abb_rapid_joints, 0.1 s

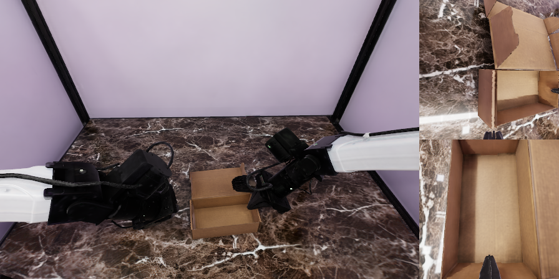R joints 41 99 58 -28 -31 -51, 240 -108 59, -6 60 -80, 100 7 -2, 0. L joints -62 83 54 -27 -11 -71, 201 93 115, 43 -40 -81, 11 -87 49, 0. Camera -87 1 580, 76 0 -65, 0 -100 -1
T_ROB_R: MoveAbsJ [41.5,99.0,58.4,-27.8,-30.6,-51.0], vmax, fine, tool0;
T_ROB_R: g_MoveTo 0.0;
T_ROB_L: MoveAbsJ [-61.5,83.0,54.3,-26.8,-11.1,-71.4], vmax, fine, tool0;
T_ROB_L: g_MoveTo 0.0;

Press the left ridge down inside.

T_ROB_R: MoveAbsJ [41.5,98.4,59.7,-29.8,-30.4,-51.0], vmax, fine, tool0;
T_ROB_R: g_MoveTo 0.6;
